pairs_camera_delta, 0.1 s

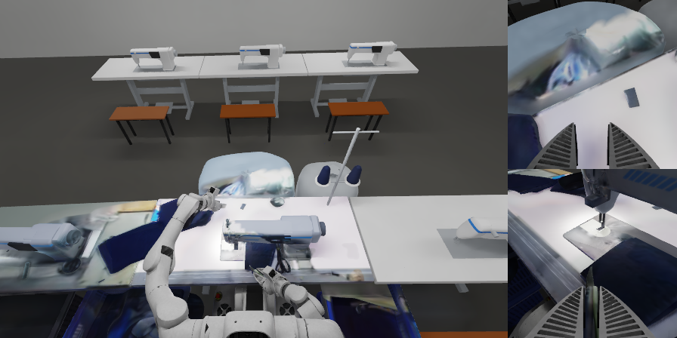R 17 538 1196, -52 7 85, 70 -54 47, 18. L -201 220 1445, 29 17 94, 88 34 -33, 42. Camera 1319, -2 -66 -75

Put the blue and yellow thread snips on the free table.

R: position x=-27 y=-7 z=+4 rotation rx=+0.3 ry=-1.5 rz=-2.3 grip=-5 | L: position x=+28 y=-7 z=+12 rotation rx=+0.1 ry=-0.3 rz=-0.4 grip=-4
